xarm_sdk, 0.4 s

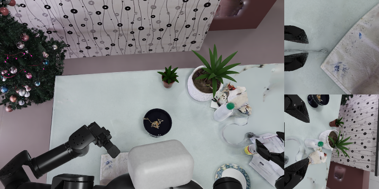R 263 -454 370, 76 29 -59, 34 -94 -2, 92. L 267 245 53, 1 0 -100, -70 71 0, 23. Camera 57 34 1291, 37 2 -93, 4 -100 0
right.set_servo_cartesian([263.2, -453.8, 370.1, -178.4, -53.9, 18.9])
right.set_gripper_position(850)
left.set_servo_cartesian([267.2, 245.1, 53.3, -179.9, 0.4, -135.2])
left.set_gripper_position(212)

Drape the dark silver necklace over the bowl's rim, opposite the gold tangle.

left.set_servo_cartesian([255.7, 240.4, 38.4, -179.6, -0.1, -134.4])
left.set_gripper_position(217)
